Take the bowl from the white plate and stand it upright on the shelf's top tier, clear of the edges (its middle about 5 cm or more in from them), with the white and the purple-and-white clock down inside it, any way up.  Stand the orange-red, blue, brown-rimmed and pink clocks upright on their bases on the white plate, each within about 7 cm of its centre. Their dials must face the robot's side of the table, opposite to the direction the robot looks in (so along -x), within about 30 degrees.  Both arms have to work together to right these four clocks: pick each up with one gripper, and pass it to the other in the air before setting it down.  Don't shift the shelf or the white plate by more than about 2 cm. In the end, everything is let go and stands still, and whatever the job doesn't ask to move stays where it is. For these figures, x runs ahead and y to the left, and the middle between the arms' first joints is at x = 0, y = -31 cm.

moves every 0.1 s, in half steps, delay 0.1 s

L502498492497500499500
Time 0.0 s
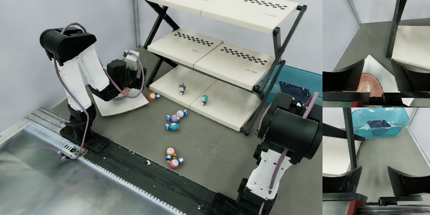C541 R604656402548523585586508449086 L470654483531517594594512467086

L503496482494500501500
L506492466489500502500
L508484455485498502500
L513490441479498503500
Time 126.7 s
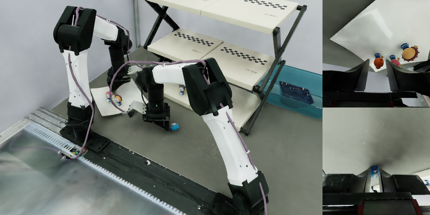C541 R504674418501600498501502600021 L448668474505600495501495400054

R502416487510474485490 L512432469
R498412489516464481490 L509414460502498496500
R492410495523458479490 L512404451503500493500
R492420502524466486490 L512424458500500493500
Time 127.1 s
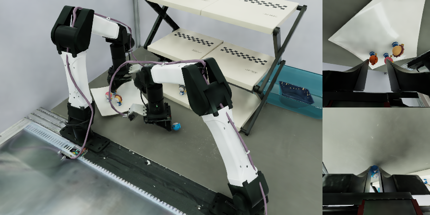C541 R505671415507600497492504600021 L449662469505600493500493400055

R500432500522466482490 L521440441495502491492
R511444498520466479490 L529452431492500491492
R511452498518470480490 L529460439494500490494
R508450498520466479490 L541460431492500486500
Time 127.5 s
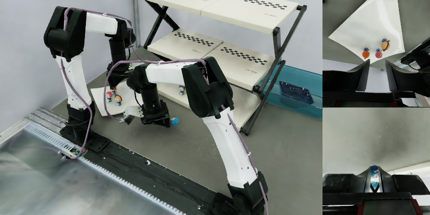C541 R504666413514599505476499597021 L452654462505599491497491400048

R502444499522464478490 L542462426488500484500
R501444502522468482490 L537472434487498487500
R498442504524466481490 L547470430486500485500
R500442504523464479490 L553468429485500483500
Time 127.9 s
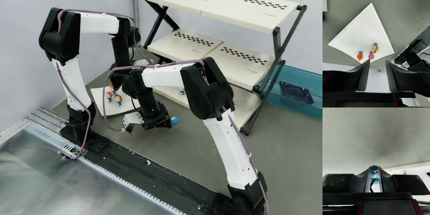C541 R505664411522597511461499592021 L457650453509599487495488401048

R501446506522470482490 L547470439486500485500
R499446505523466479490 L556466438486500480500
R500444504524464478490 L562460440485498479500
R501446506522470482490 L557460452488498479500
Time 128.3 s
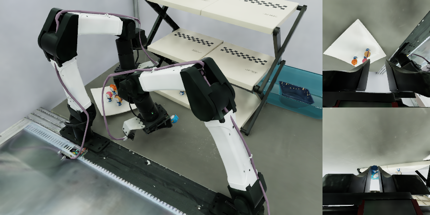C541 R505662409528594518447499585021 L464648444512597480492481402048

R499442505524468481490 L568456446486500476500
R497440507525466480490 L571456443483500475500
R497444507524470481490 L562462451485500479500
R496442505524466478490 L569460447480500479500
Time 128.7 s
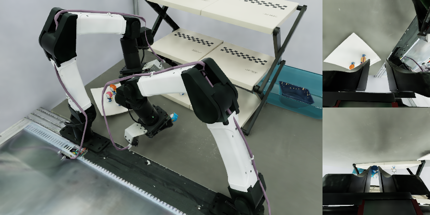C541 R506660407533591527435501576021 L472644437517595474488475404048

R494440506523464477490 L572462445479500480500
R500444507523470479490 L565466452480500482500
R498440504524468478490 L570466446475502482500
R496440505526466477490 L574466444474502483500
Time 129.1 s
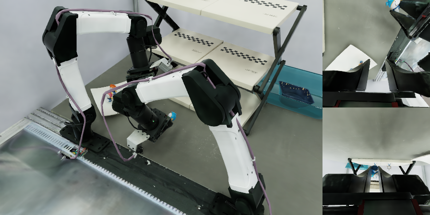C541 R506658406536586535424505565021 L480641431522592466484470406048

R499442505524470478490 L567468453476502484500
R495440503525466476490 L571466448476504484500
R494438506527466475490 L570464449474504483500
R496442505524472478490 L560466457477502486500
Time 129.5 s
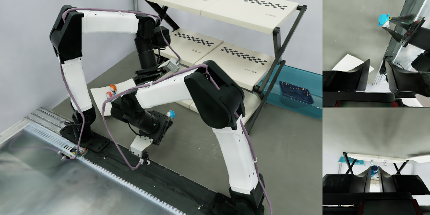C541 R506656404539581544416511554021 L489639424524587458480462410048

R494440506524472478490 L558466456477502486500
R492440507525474480490 L550468459478502487500
R496442505524474481490 L549468461480502486500
R494444506523476484490 L547470465481504488500
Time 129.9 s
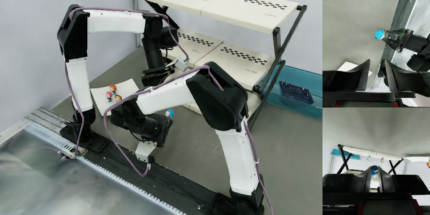C541 R506653403540575553412517543021 L496636420526583451477456413048

R492444507522480487490 L540472469482502490500
R492446510522482487490 L537472473483502491500
R492448507521484488490 L531474474485502490500
R492452507520488490490 L524476478488502491500
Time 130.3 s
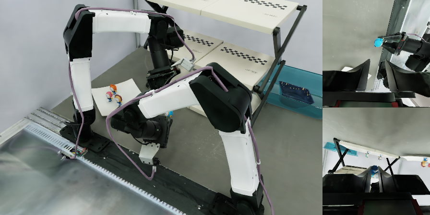C541 R506652402540571558409521536021 L500635417526580446475452416048

R494452506519490493490 L523478479488502491500
R494452506519490493490 L524476478488500491500
R494452506518488491490 L529476478488502491500
R494452506519490493490 L525476480488502491500
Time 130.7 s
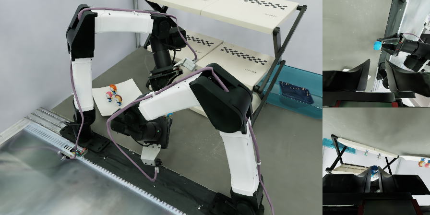C541 R506651402540569561409524533021 L502634415525579444475449417048

R492454507517492494490 L522478482489500490500
R495456508517494497490 L515480486490500492500
R495456508517494497490 L513480487492500491500
R495456508515494498490 L513482487492500491500
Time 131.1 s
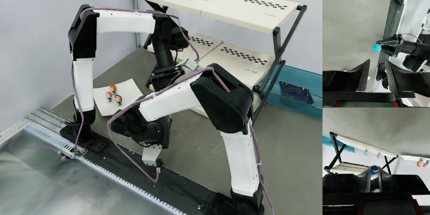C541 R506650402540567562408525531021 L503634414525578443474448418048

R495460508515496498490 L512482488492500491500
R497472507511498498490 L513484490493500492500
R499486503508500498490 L510486494496500493500
R499494503 L508490498
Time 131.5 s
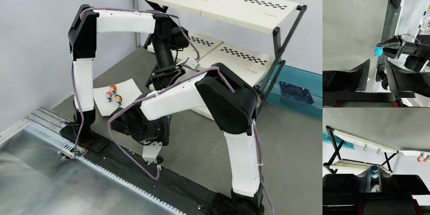C541 R505646403538563567408524531021 L504632413527576440473446420048

L502496499
hold
hold
hold
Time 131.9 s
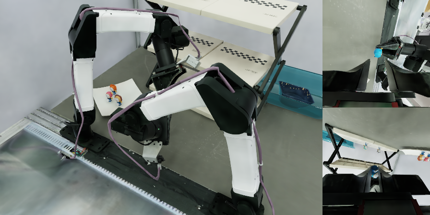C541 R505645403539562568408524531021 L505632412528574439473446421048

L503512493503502498500
L507520484504504495500
L506522483504504495500
L503528482505504497500
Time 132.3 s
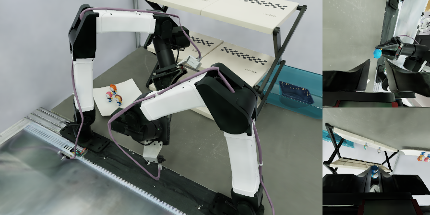C541 R506645403539562568408525531021 L506632411527574439471446421048

L501524486507502496500
L500522488507502496500
R497504499 L498518492507500496500
R500504500 L498518497507500496500
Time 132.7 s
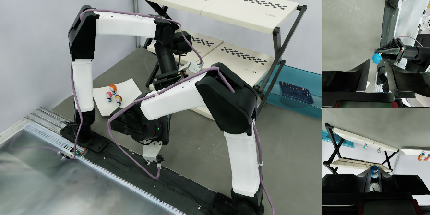C541 R505645403539562568408524531021 L507635408527574439469447421048

R500506500 L498520497508500498500
R499506498 L497522495508502498500
R499506498 L497522495506500499500
R500504500 L496520498506500499500
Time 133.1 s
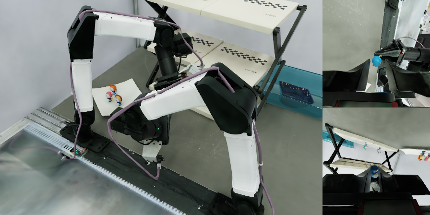C541 R505645403539562568408524531021 L507637406528574439467448421048

L496516500506498499500
L495512503506500499500
L492510502507500500500
L490510503505500501500
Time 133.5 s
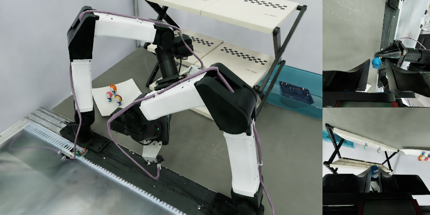C541 R505645403539562568408524531021 L508638406528574439467448421048

L490510503505500501500
L491510505505498501500
L491508505505498501464
L494506506505498501464
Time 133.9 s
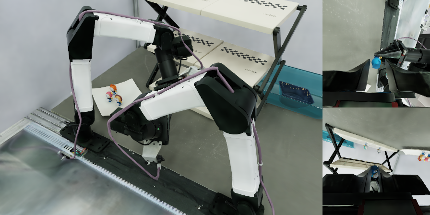C541 R505645403539562568408524531021 L507638405528574439467448421044

L499504505504500500473
L497502502501500502484
L497502502501500502484
L497502502501500502484
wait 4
R499502498498500501517
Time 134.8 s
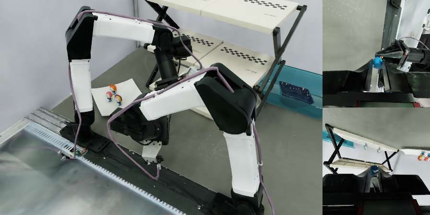C541 R505645403539562568408524531021 L507639406529575441467450420029

R499502498498500501517
R500502500498500501516
hold
L502498496
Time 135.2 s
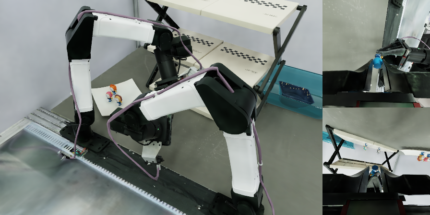C541 R505645402539563568408523531037 L507639407528576442468451419029

L502498496
L502498496
R497494495 L493484511
R494490490 L484470528501498497490
R495486487 L469472549506494494490
R495484484 L460474570511490491490
R499488482 L457478577516490488490
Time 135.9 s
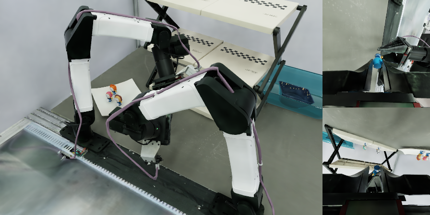C541 R504644402537563568407522530038 L504638410529576442469450419029

R507490480 L448500580522488494490
R505490481 L442520574522488498490
R502488480 L440530575523488500490
R503488477 L444530582525486499490
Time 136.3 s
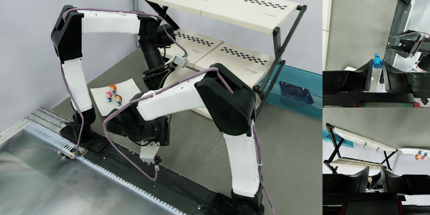C541 R503643400538563568408524530038 L497636421537579452475458413029

R503488475 L446528586527486498490
R503488475 L449528586527486498490
R503486475 L450530588528488497490
R503486475 L451530590529488499490
